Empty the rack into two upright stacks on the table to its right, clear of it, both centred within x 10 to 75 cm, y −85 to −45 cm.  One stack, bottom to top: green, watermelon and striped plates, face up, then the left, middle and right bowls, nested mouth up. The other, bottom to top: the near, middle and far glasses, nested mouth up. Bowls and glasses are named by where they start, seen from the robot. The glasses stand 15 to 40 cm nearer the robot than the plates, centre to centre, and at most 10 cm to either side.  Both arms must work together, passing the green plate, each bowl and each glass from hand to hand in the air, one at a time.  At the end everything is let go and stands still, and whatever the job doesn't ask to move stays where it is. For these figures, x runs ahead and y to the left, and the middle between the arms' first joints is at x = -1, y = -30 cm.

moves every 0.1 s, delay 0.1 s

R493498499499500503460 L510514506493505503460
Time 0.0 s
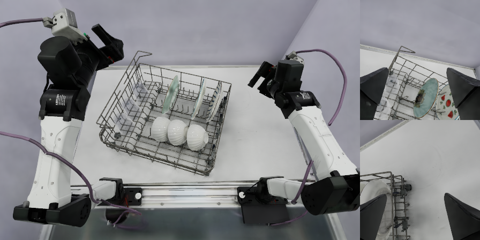C560 R581645378515552584589529466089 L443596375507503600591459494088

R487496498498499506460 L520528512486509505460
R476488498498498511466 L537546522477516508466
R466478499499497514493 L553554527472523510493
R459467501501496515500 L564557524471527511500
R457463500502496516500 L566557518472529511500
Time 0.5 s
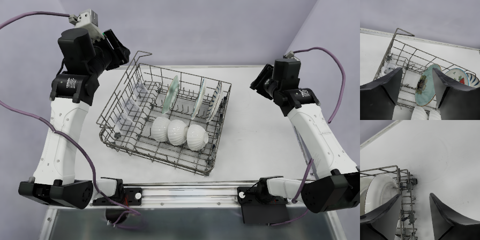C560 R576644377509556582587535466044 L452610383518526595592462493044

R458465498500496516500 L565556510474529510500
R459468496499497516500 L564552505475528509500
R460469493498497516500 L561548504480526507500
R460469491498497516500 L560545504483524505500
R461469488498497516500 L550542503490518503500
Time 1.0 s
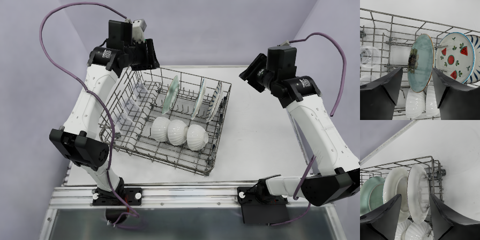C560 R560632376494556583582550472044 L475634391539558571591467476044

R461468487497496516500 L542535505496513501500
R462469485497496516500 L532529504501508499500
R462470484496496515500 L526526506505505498500
R463470483496496515500 L523528506505504498500
R463469482496496515500 L522525505505503498500
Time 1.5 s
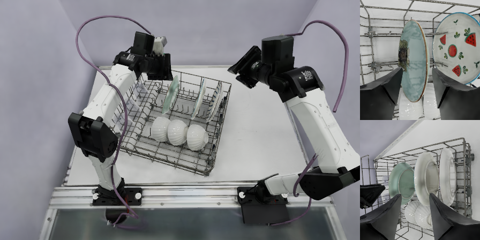C560 R546622372480556580574563475044 L486653391545568558589467470044

R469471485498496512500 L519514502505503498500
R475474488500497509500 L516509500504502498500
R485482492500498506500 L511501500504501498500
R492488496500499504500 L509494501505501498500
R497492498 L507489502505501498500
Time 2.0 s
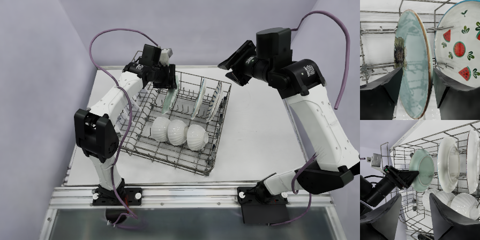C560 R536614368470555578567570477044 L490664390546569556589467468044

R498493499 L507488502505501498500
R499491499 L506488501505501498500
R499491499 L506488501505501498500
R499491500 L506489500504501498500
R499495500 L504490499503500499500
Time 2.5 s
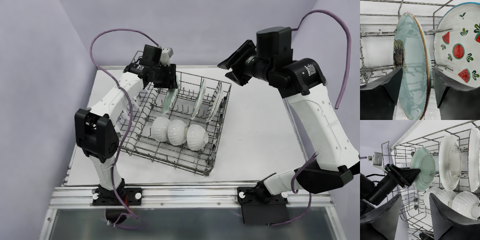C560 R535613368469555578566571477044 L491664391547568557588467467044

R499498500 L502491499
L500493500
L499497500
hold
hold
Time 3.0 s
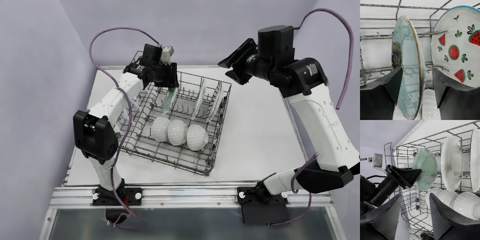C560 R535612368468554578566572477044 L492661390547566559588467466044

hold
L502501499499502499490
L506501497499504499490
L506501497499504499492
L506501497499504499500
L506502498499503499492
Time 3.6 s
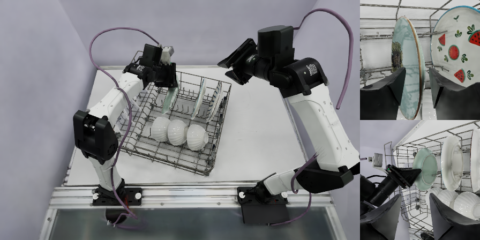C560 R535612368468554578566572477044 L492661390547566559588467466035

L506502498499503499492
L506502498499503499489
L506503499499503499494
L505503499499503499474
L504503500500502500477
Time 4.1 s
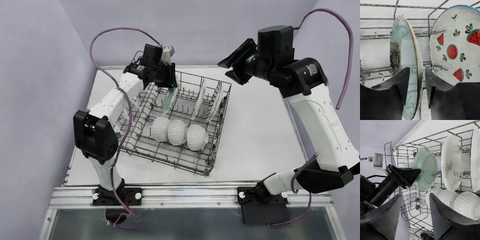C560 R535612368468554578566572477044 L493661390549566558587466465018

L503504501500501500486
L501504502501502502493
L502504502501502501493
L503504502501502500493
L502502501499503497493
L501500501498504494494
L497497503496505489494
L493494504494505484494
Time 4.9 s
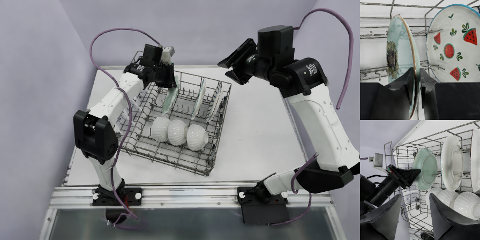C560 R535612368468554578566572477044 L494661389551565556586462465007

L489491506494504482494
L487490507493502480494
L486489507493501480494
L486488508493500480494
L487488507493499482494
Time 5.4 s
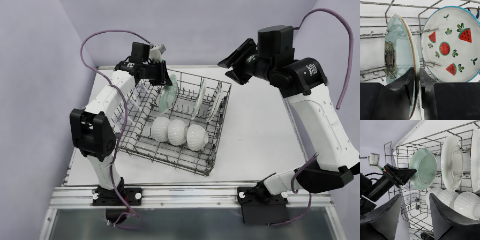C560 R535612368468554578566572477044 L489660391562560550578448465006

L488488506494498484494
L491486503494498488494
L492485500494498491494
L494475496493498493494
L494465493492498495494
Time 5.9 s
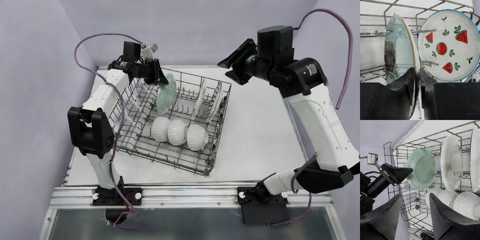C560 R535612368468554578566572477044 L485660393568557547573438469006

L495446493495499495494
L496429496499499495494
L498419498512505496494
L499417500524511498494
L501429493539520502494
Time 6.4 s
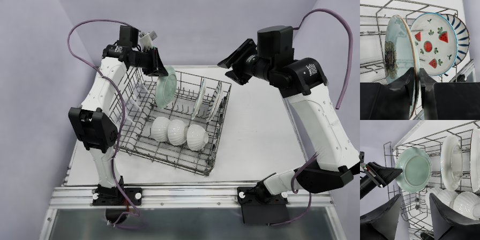C560 R535612368468554578566572477044 L486644392570556544571437468006

L501439490551525506494
L505451482557529507494
L507448474562531506494
L515442477568532505494
L523440484572533504494
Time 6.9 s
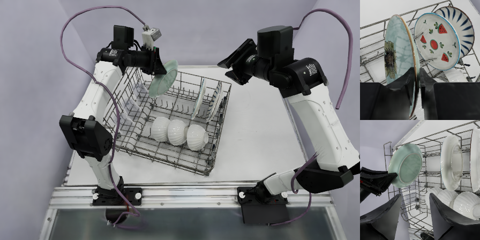C560 R535612368468554578566572477044 L485639388577546545562466429006

L530444491574532504494
L532453495574531504494
L530458493574528503494
L528456489576526503494
L526449481578525501494
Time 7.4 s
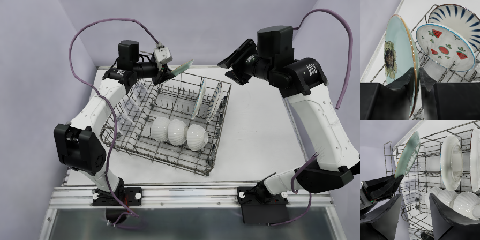C560 R535612368468554578566572477044 L495641385589528536530523408006

L525440475582524499494
L523438467581523497494
L520440461580521496494
L515449463564517495494
L510458467549513495494
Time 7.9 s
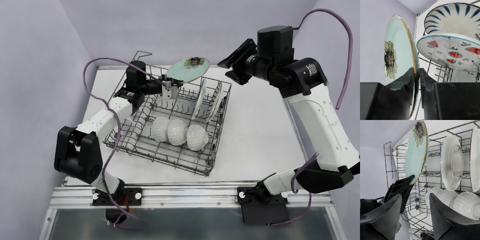C560 R535612368468554578566572477044 L504645377596514522504575434006

L504456479536508494494
L500454487528504494494
L498452493524502493494
L497452494522501493494
L497453494521501493494
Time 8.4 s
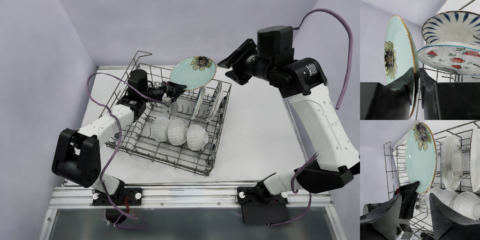C560 R535612368468554578566572477044 L506646372598510516499586449006

L497455493520501494494
L497458494518501494494
L498466496515501495494
L499478500510500496494
L500491504505499498494
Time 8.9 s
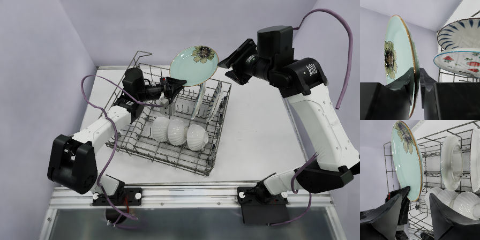C560 R535612368468554578566572477044 L506635370599503515503593463006

L499500506
L499504506
L499505506498498501494
L499505506497498501494
L499505506497498501494
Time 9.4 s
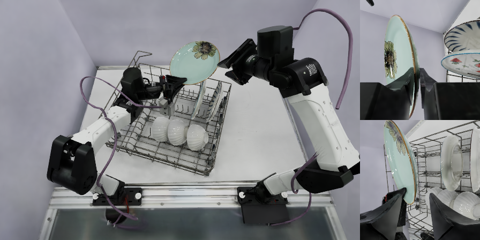C560 R535612368468554578566572477044 L506633370599501514504594467006

L500505505498498501494
L500505505
L500505504
L500504503
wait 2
L500498499
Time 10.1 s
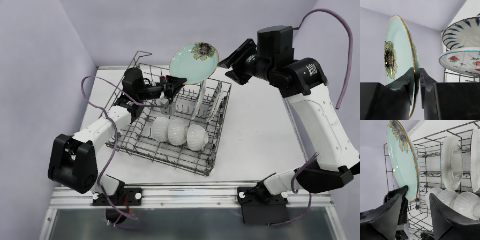C560 R535612368468554578566572477044 L506634371599502516504594465006

L500498499
L500497499
L500497500
L500497500
L500497500
L500497500
L500497500
R495502508502500501500 L500497500
R491504516504501501500 L500497500
R487510520504501501500
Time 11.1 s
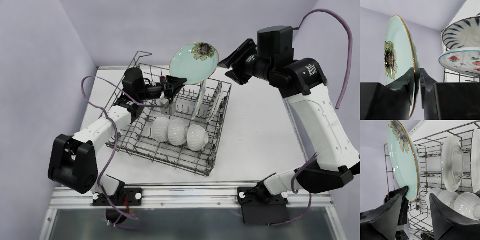C560 R535612368468553578566572477044 L506634371599502516504594465006

R486513522504501501500
R487514521503501500500
R488513520503501500500
R489511517
R491511514
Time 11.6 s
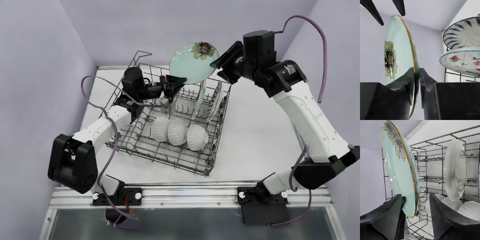C560 R530619375469553579566572478044 L506634371599502516504594466006

R494508510501500500500
R496505508
R498502505
R499501503
R500501502500500500483
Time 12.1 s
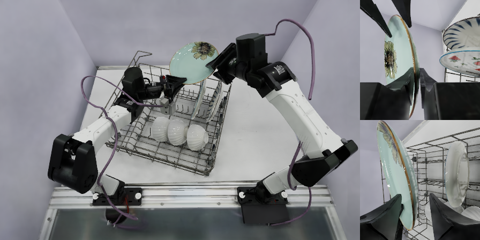C560 R527623378469552579566572479044 L506634371599502516504594466006

R500500501500500500483
R500500501500500500481
R500500501500500500493
R500500501500500500490
R499500501500500500495
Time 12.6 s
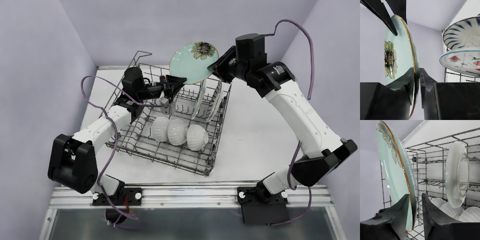C560 R527623379469552579566572479021 L506634371599502516504594466006

R499500501500500500480
R499500501501500500483
R500499501501500500490
R500500501500501500494
R500500501500501500494 L499500499500501500538
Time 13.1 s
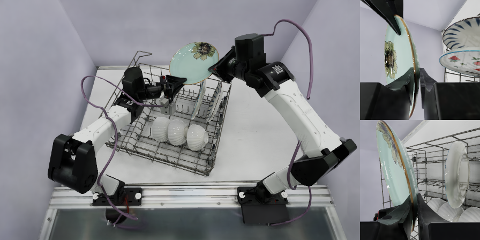C560 R527624379468553579566572479007 L506634371599502516504594466006

R500500501500501500494 L499500499500501500538
L498501498499501500533
R499492501503500501494 L498510494494502501500
R499491499503499501494 L492510489493503501500
R498491499503498501494 L486511485492503501500
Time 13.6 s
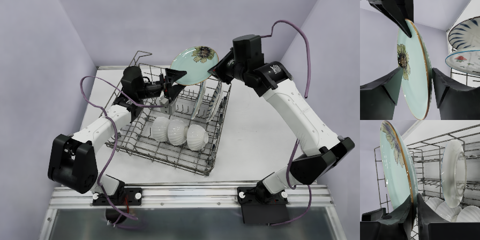C560 R527626379470555578567570476007 L506631371599500516504595470044

R505488502503498502494 L475512481488501501500
R513486505503499502494 L467516479483499501500
R535489512503507506494 L470523493470493501500
R556490517504515509494 L477531508458487500500
R576499514504524514494 L493542526442481499500
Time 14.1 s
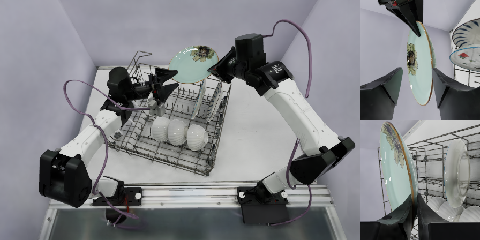C560 R530628381469556577565571475007 L497624366598498517507595471044

R582492508507530521494 L506553539428477498500
R580480500514532526494 L514559543422474497500
R577470499520533527494 L520567540419473496500
R573476504523532523494 L521574532419472496500
R571488510523530518494 L519574526420469496500
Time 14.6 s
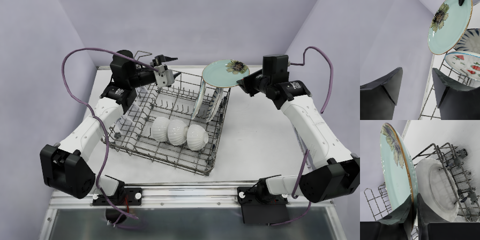C560 R563644380494561579541574446007 L500621378592503539526568432044

R566500518523527513494 L518573518423467496500
R565506523522524510494 L517573512426464496500
R565506520524523507494 L516574505429461496500
R566501518526523505494 L514575500431459496500
R559502518527520503494 L513573496436456496500
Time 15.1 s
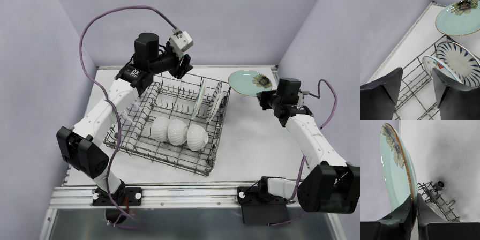C560 R590665379517560578515577438007 L509624387577523559558513420044

R552504518528518502494 L512570493440454496500
R536511524527512501494 L514566491449457496500
R523519528526507500494 L516562491457461496500
R512525529522503500494 L517567493467471498500
R507527528519501500494 L519568497475479500500
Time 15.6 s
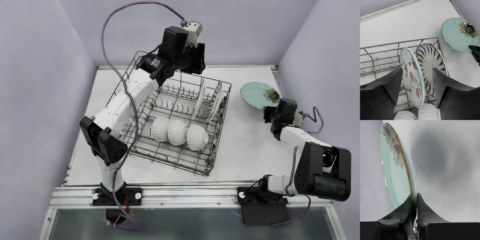C560 R605690378531557576503580439007 L519628387556542571583471452044

R505516523516501500494 L517576498481488503500
R504505519514501501494 L516580499485493505500
R504487517514501500494 L515585499486496506500
R504485512510501501494 L514586498486497507500
R503484510509501501494 L512579495487498507500
